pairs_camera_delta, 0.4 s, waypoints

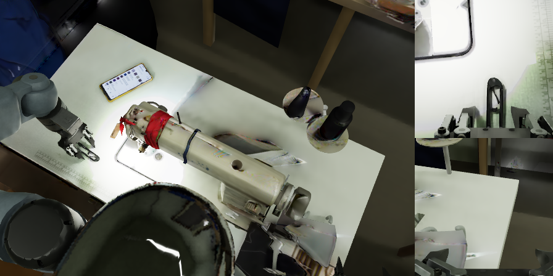R 368 298 918, 17 -46 87, 98 21 -8, 103. L -363 42 1160, 15 49 86, -56 76 -33, 45. Camera 1089, 0 -40 -91

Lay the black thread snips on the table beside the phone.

L: position x=+0 y=+0 z=-1 rotation rx=+0.0 ry=-0.1 rz=+0.0 grip=-45
